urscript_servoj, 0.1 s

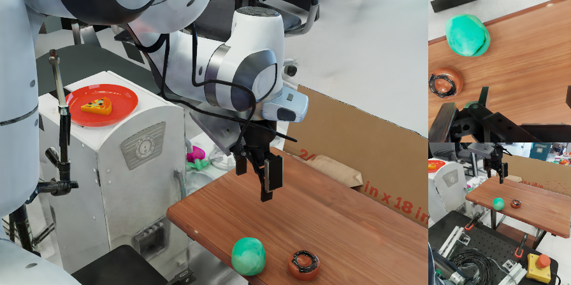R joints 21 14 -4 -129 -2 142 31, 515 154 112, -1 -3 -100, 21 98 -3, 87. Camera -45 -404 751, 53 64 -56, 77 -64 0
servoj([0.3652, 0.2382, -0.0674, -2.2554, -0.0324, 2.4776, 0.5340])
rq_move(3)

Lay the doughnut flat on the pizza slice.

servoj([0.2592, 0.2086, -0.1111, -2.3377, 0.0146, 2.5439, 0.3722])
rq_move(1)
